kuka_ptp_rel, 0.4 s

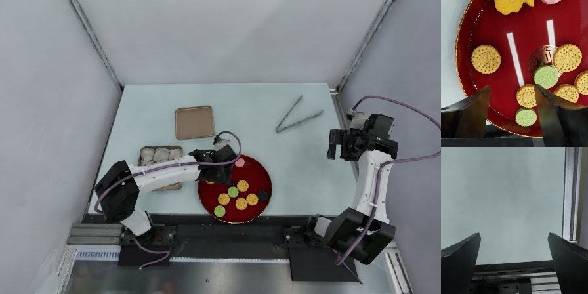R joints -27 68 65 -55 -12 -19, 254 -402 192, 56 -4 -83, -6 -100 1, 85. L joints -58 92 63 -40 -17 -42, 207 40 89, 44 -13 -89, -20 -98 4, 57. Camera -169 6 959, 51 3 -86, 2 -100 -2

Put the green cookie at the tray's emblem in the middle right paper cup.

R: PTP_REL {A1 0.01, A2 -0.15, A3 -0.25, A4 -0.13, A5 0.13, A6 0.32}
L: PTP_REL {A1 -3.20, A2 6.76, A3 4.66, A4 -0.56, A5 2.25, A6 1.68}
L: GRIP(55.1)
